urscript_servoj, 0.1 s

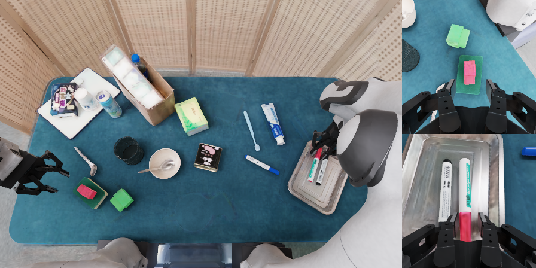R joints -11 35 -18 -114 9 115 125, 405 -479 25, -47 23 -86, 43 90 1, 30. L joints 4 -11 41 -150 -2 116 116, 238 442 153, -21 -41 -89, -89 45 1, 46. Camera 151 -4 855, 36 0 -93, 4 -100 2
servoj([-0.1921, 0.6100, -0.3183, -1.9820, 0.1655, 2.0091, 2.1755]) # right
rq_move(166) # right
servoj([0.0729, -0.1937, 0.7167, -2.6250, -0.0351, 2.0185, 2.0208]) # left
rq_move(118) # left

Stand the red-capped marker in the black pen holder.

servoj([-0.1942, 0.6165, -0.3188, -1.9634, 0.1641, 1.9970, 2.1760]) # right
